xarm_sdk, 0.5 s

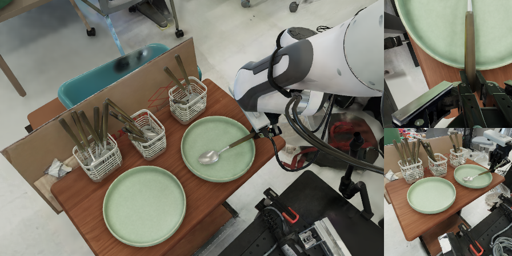R 500 -202 47, 4 13 -99, 96 -26 0, 15. Camera 236 252 822, 42 -35 -84, -64 -77 0
arm.set_servo_cartesian([499.6, -201.6, 47.1, -179.9, -7.9, 74.7])
arm.set_gripper_position(146)

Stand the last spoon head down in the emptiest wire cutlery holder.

arm.set_servo_cartesian([499.2, -207.6, 114.1, -179.9, -8.2, 82.8])
arm.set_gripper_position(0)
